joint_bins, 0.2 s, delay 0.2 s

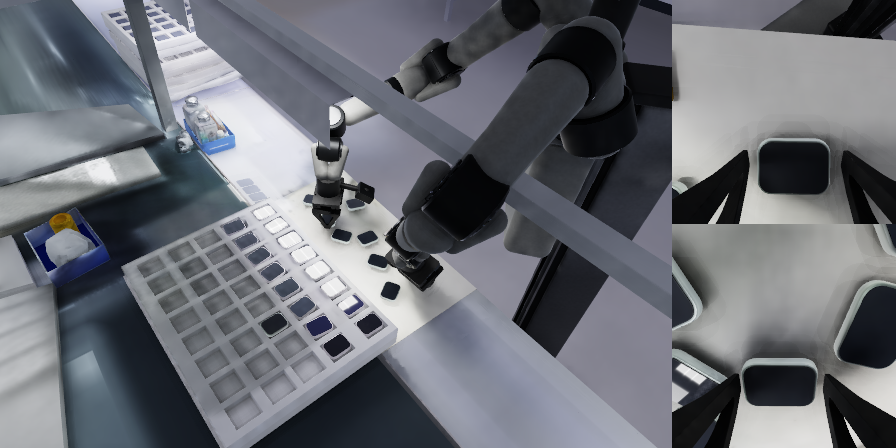R joints -38 12 -53 -68 -73 -56 -62, 435 -8 4, 0 0 -100, -17 98 0, 55. L joints -61 51 -112 -105 -2 1 -29, 185 110 4, -24 -36 -90, -84 54 0, 62. Camera 170 806 846, 20 -67 -71, -96 -29 0

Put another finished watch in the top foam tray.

128 129 128 127 129 128 127 116 128 127 128 128 127 128 128 116
